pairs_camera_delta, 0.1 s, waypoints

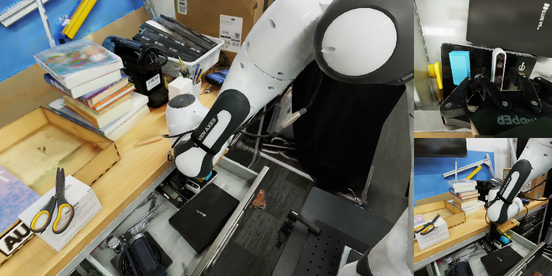R -64 155 847, 0 72 69, -55 58 -60, 47. Camera 935, 0 -72 -69

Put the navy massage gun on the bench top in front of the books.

position x=-1 y=-30 z=-39 rotation rx=-0.2 ry=+0.1 rz=-0.1 grip=-1
